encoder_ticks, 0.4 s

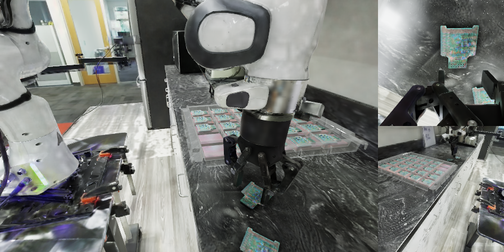R joints -11 22 -17 -119 0 137 121, 498 -285 46, -9 -6 -99, 51 -86 1, 55. Camera 334 -521 324, 17 88 -45, 98 -21 -3
1920,2296,1850,693,2045,3609,3424,55

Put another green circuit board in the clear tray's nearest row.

1911,2295,1859,696,2047,3600,3416,55
